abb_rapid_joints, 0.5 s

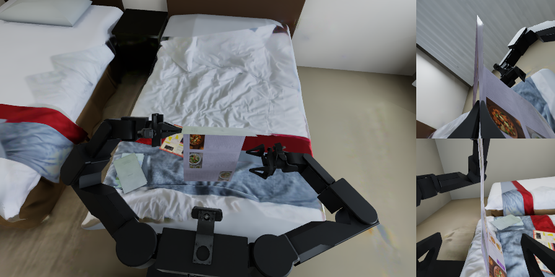R joints -83 62 87 -97 -98 62 5, 356 -155 361, -11 99 5, 98 11 -14, 90. L joints 91 -52 -42 105 87 -45 -32, 316 105 582, 10 -99 -4, -72 -5 -69, 1. Camera -101 -2 1152, 57 3 -82, 9 -100 3
T_ROB_R: MoveAbsJ [-83.1,62.4,87.2,-96.7,-97.6,62.5,5.4], vmax, fine, tool0;
T_ROB_R: g_MoveTo 89.5;
T_ROB_L: MoveAbsJ [91.4,-51.6,-42.0,104.7,86.8,-45.0,-31.6], vmax, fine, tool0;
T_ROB_L: g_MoveTo 1.1;

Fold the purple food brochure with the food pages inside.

T_ROB_R: MoveAbsJ [-82.8,62.7,87.2,-97.0,-97.6,62.6,5.4], vmax, fine, tool0;
T_ROB_R: g_MoveTo 89.6;
T_ROB_L: g_MoveTo 0.0;
